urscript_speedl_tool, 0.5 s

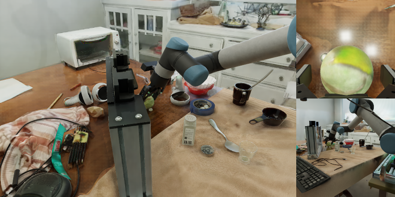R -11 461 767, -41 90 12, 62 18 76, 85. Camera 498, -1 51 86, 100 2 0

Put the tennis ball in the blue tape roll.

speedl(in_tool([-0.001, -0.001, 0.001, 0.00, 0.00, 0.00]), a=5)
rq_move(131)
